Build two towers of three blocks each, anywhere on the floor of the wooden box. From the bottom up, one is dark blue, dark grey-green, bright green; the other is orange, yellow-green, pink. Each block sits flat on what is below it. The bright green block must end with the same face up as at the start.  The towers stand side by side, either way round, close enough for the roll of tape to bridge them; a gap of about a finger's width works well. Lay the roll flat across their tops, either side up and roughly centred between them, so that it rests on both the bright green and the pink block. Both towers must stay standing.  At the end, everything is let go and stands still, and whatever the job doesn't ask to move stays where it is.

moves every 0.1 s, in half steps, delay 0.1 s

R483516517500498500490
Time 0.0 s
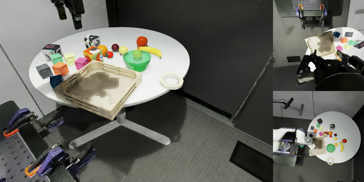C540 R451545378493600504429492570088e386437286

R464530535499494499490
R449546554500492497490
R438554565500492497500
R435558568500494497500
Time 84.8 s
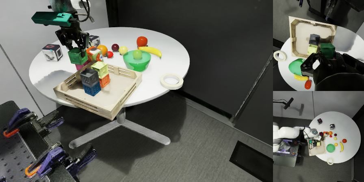C540 R440583402500600498405501530048e404444317

R540472441506526500490
R537474447506524500490
R522474463506518500490
R512486476507514498490
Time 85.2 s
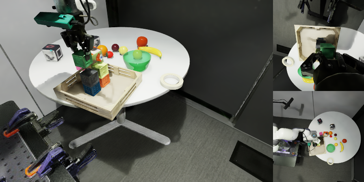C540 R447582394500600497409501541048e404443314

R504494484507512498490
R501500487507510498490
R503502489507508498490
R505502491507508498490
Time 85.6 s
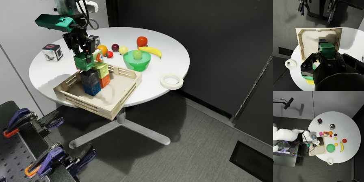C540 R449583391500600497411501546048e404443313

R508504494507508498490
R508506497506508500490
R508508497506506500490
R507506501506506500490
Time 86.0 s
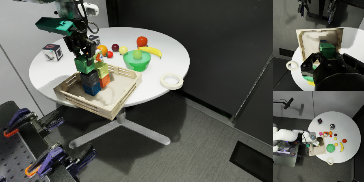C540 R449585389500600498412501548048e405443313

R504502504506504500490
R503496506506504497490
R502494507506502497490
R502492507506502497490
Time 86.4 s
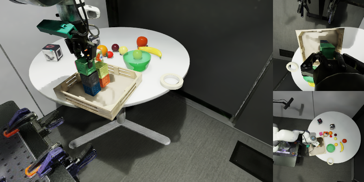C540 R450586389499600498413501549048e405443314

R500492506
R500492503
R499492501
R497492500
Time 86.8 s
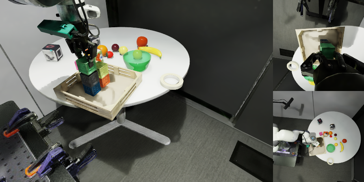C540 R451586389500600499413501550048e405443314

R494492500
R494492500
R496492499
R497494497
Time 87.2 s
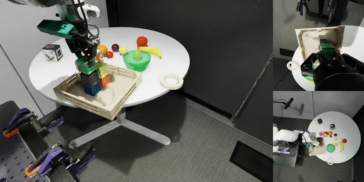C540 R450586390501600500413501550048e405443313

R498496496
R500498497
hold
hold
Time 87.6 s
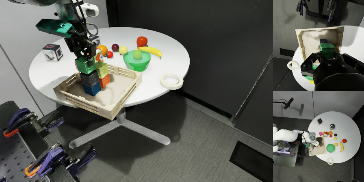C540 R450585389501600500413501550048e404443313

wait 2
R500506500
R500510500
R500514500
R501518501
R503520503
R503522506
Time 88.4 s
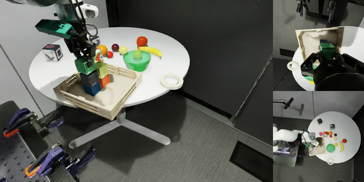C540 R450586389501600500413501550048e404443313

R504520507
R504520507
R504518507
R506518508
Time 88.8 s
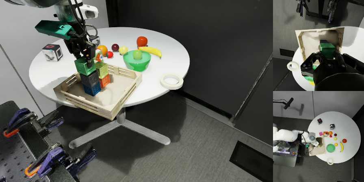C540 R450586388501600500413501550048e404443313

R504518510
R504518510
R504516507
R504512507
R504504507
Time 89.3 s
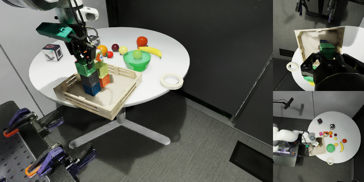C540 R449588389500600500413500550048e405443314

R506498508
R504496507
R504496504
hold
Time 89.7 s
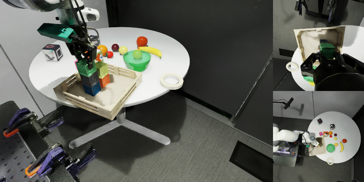C540 R450588390500600501413500550048e406444314

hold
hold
R498500496
hold
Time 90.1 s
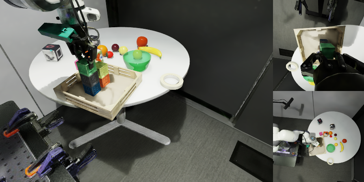C540 R450588390500600501413500550048e406444315

hold
hold
hold
hold
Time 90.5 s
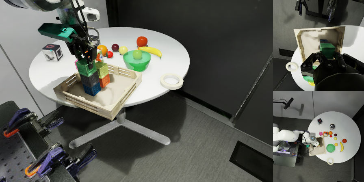C540 R450588390500600500413500550048e406444315

R501498499500500500534
R501498499500500500534
R501498499500500500534
R501498499500500500528
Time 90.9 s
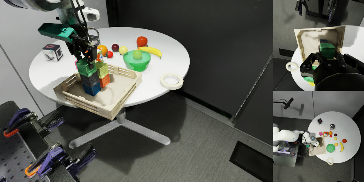C540 R450588390500600500413500550061e406444315

R501498499500500500514
hold
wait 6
R497472500
R494444497
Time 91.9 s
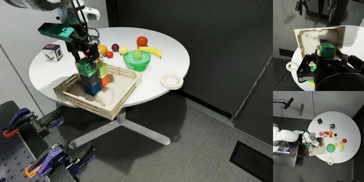C540 R450588390500600500413500550082e406444314

R483408520500496500500
R474382542503492500500
R459408566503490500500
R448444583504488501500
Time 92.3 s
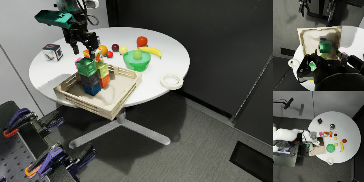C540 R450577393501600499412502548082e402442311

R444486590503490503500
R458510567502494504500
R465532569500496506500
R469548573499496504500
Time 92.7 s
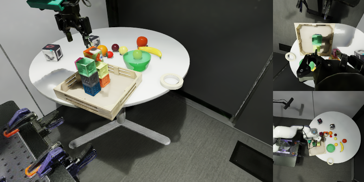C540 R443571403502600500410502543082e400442311

R465558586499494504500
R471550571500494503500
R469554576500494503490
R469558579501494501490
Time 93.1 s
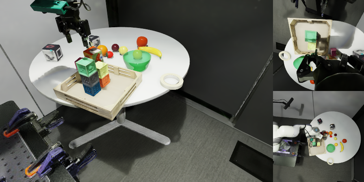C540 R439576411501600499409501541082e403445319

R467562587503492500490
R472552573504494501500
R469556576503494503500
R468558577503494503500
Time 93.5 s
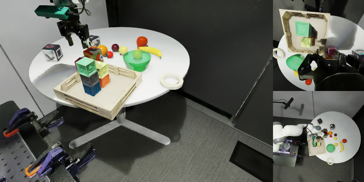C540 R435582420501600499407501537072e406450327

R465562586503492500500
R469552573503494500500
R466560573503494503500
R470562569503494503500
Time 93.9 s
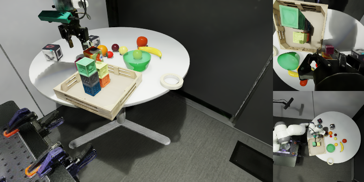C540 R431589429501600499406501534072e408455334

R473564569504494501500
R475562564504496501500
R481548549
R485544539
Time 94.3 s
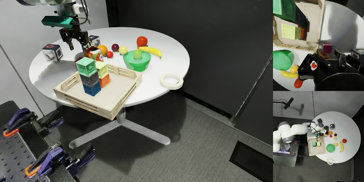C540 R427595436500600499405501531072e409461341

R491540530503498500500
R491538527
R491538524
R491538524
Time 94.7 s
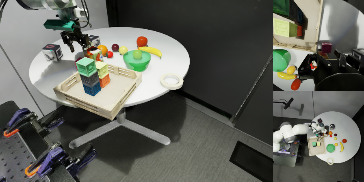C540 R426599438500600499405501530072e410464344

R491536521
R491536521503498500500
R491534521
R491530521
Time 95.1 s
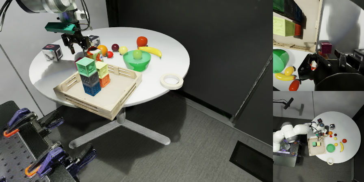C540 R426603439500600498405501530072e410466346

R492524520
R493520516
R495516514
R495516514
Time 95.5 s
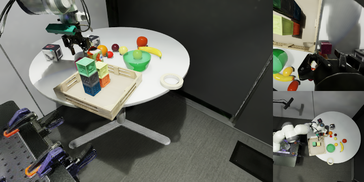C540 R426604440500600498404501529072e411468347

R495514511
R496512507
R499506504
hold
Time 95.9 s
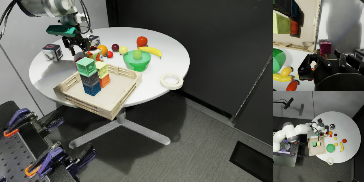C540 R425606442500600500404500529072e411469348

hold
R501496499
R500496497
R498498496
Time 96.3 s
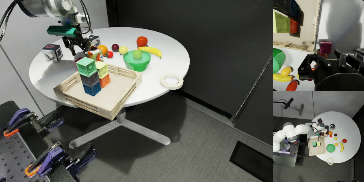C540 R425606442501600500404500529072e411470349

R498498496
R498498496
R498498496
R498498496
R498498496
R497512500500498500500
R497526503500496500500
R497528503
R497536503
R497536506
R499534507
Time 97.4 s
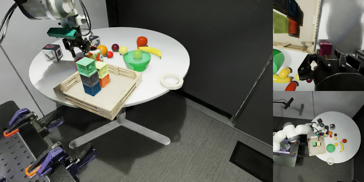C540 R425609442501600499404501528072e411471350

R500530508
R503526508
R503526508
R502526507
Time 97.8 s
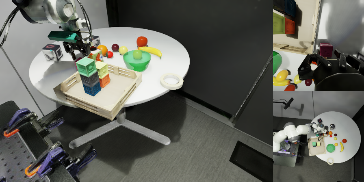C540 R424612441500600499404500528072e411472351

R502524507
R502518507
R503514508
R502510510
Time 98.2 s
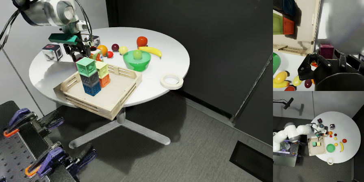C540 R424615441500600499404500528072e411473352

R502508510
R502508510
R502508510
R503508508
R502506507
R502504504
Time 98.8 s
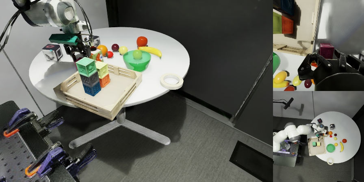C540 R424615441500600500404500528072e411474352

hold
hold
hold
hold
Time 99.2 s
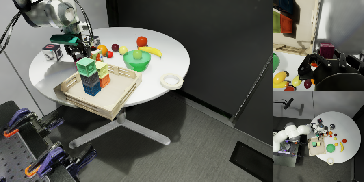C540 R425616442500600500404500528072e412475352

hold
R500498497500498500460
R500498497500498500460
R499498499500498500460
R499498499500498500460
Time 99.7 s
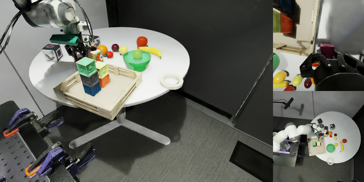C540 R425616442501600500404501528052e412475352

R500500497499498501460
R500500497499498501460
R500500497499498501460
hold
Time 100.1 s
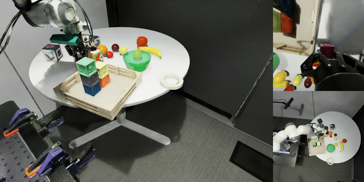C540 R425616442501600500404501527048e412475352

hold
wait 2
R497474494
R497448492
R498406493
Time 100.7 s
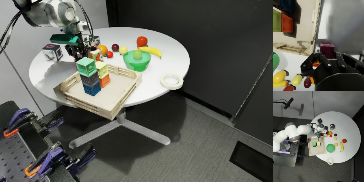C540 R425615442501600500404501526048e411474352

R498368493
R509348479501508501490
R520344461503514503490
R539366430502518504490
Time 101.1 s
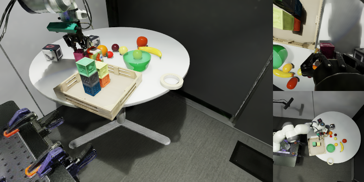C540 R427600443502600499404502527048e410467347

R553390404500520506490
R556426395500518506490
R553450398502518507490
R545466407503516506490
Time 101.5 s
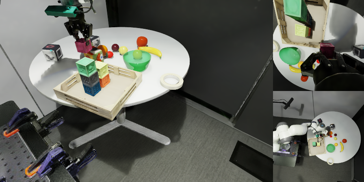C540 R437584433503600499406503535048e410457336

R542474413503516506490
R543476417504514504490
R545476421506514503490
R546478423506514503490
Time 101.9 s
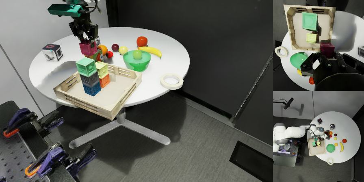C540 R447581421502600497409503540048e410452329

R542482427506514503490
R535486437507514504490
R526488447509512503490
R512488464509510503490
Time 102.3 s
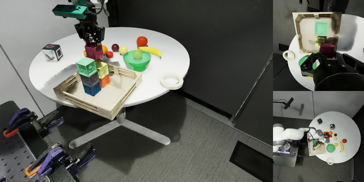C540 R455581411501600497411503545048e411449324

R504496473509508503490
R498502479506506503490
R498506482506506503490
R498508484506506503490
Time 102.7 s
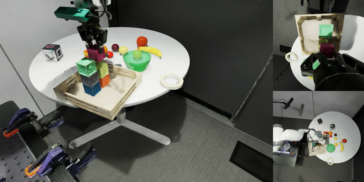C540 R458581408501600497412503547048e411449323

R501508487507506501490
R503510489509506503490
R503510489507504501490
R503510489506504503490
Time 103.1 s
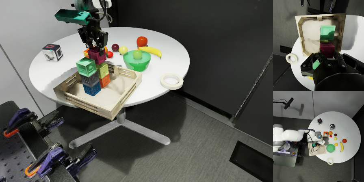C540 R459583406501600497412503548048e411449322

R501506493506504503490
R499504499506504503490
R497502500506504503490
R496502502506504503490
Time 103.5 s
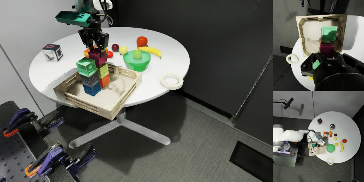C540 R459584404501600497412503548048e412449322

R496502502506504503490
R496502502506504503490
R497502500506504503490
hold
hold
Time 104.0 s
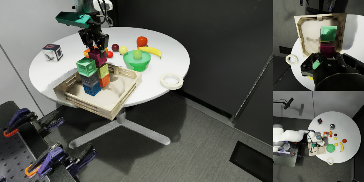C540 R459584405500600499413501550048e412449322

hold
R497496500
R497496500
R499496499
R499500499
R500504500
R499508499
R500512500
